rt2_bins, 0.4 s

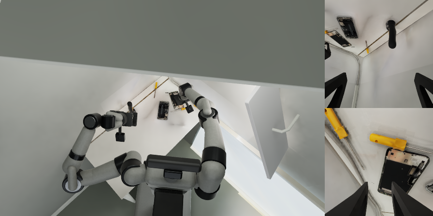R 553 -62 77, 32 -11 -94, -47 84 -26, 30. L 274 247 319, 54 -4 -84, 1 100 -4, 89. Camera -149 34 1245, 47 3 -88, 10 -99 2

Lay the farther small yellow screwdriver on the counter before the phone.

0 126 88 123 112 138 156 172 128 128 128 128 128 128 3
